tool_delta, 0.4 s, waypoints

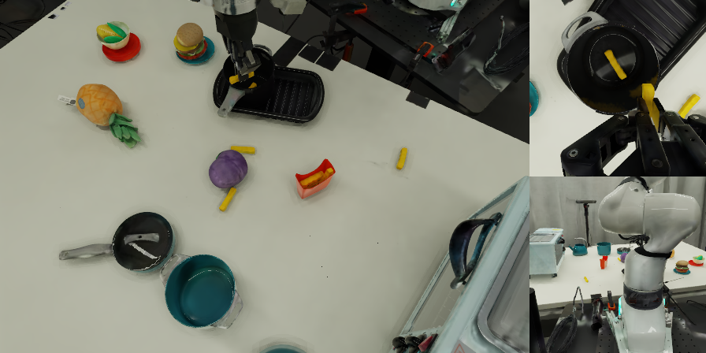R -52 541 511, 0 100 1, 46 1 -89, 10. Camera 665, -1 89 45, 100 1 0

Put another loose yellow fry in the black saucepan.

R529464527500500490490
